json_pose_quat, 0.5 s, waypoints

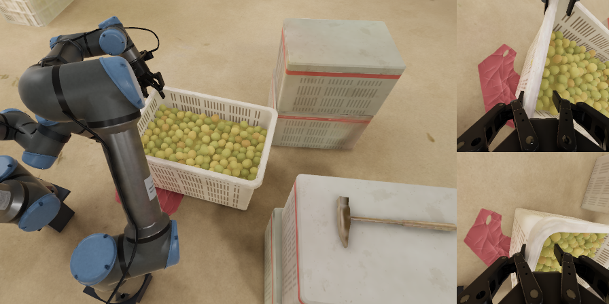R 559 120 280, 0 -47 -88, 51 -76 40, 57. L 345 49 283, 50 -10 -86, 52 -76 39, 57. Camera 42 -585 1073, 48 32 -82, 56 -83 0
{"right": {"position": [0.559, 0.120, 0.280], "rotation": [0.233, 0.936, 0.258, -0.063], "gripper": 0.057}, "left": {"position": [0.345, 0.049, 0.283], "rotation": [0.136, 0.910, 0.320, 0.228], "gripper": 0.057}}

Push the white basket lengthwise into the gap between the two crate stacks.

{"right": {"position": [0.563, 0.112, 0.286], "rotation": [0.236, 0.935, 0.257, -0.064], "gripper": 0.056}, "left": {"position": [0.348, 0.045, 0.290], "rotation": [0.142, 0.909, 0.317, 0.231], "gripper": 0.056}}
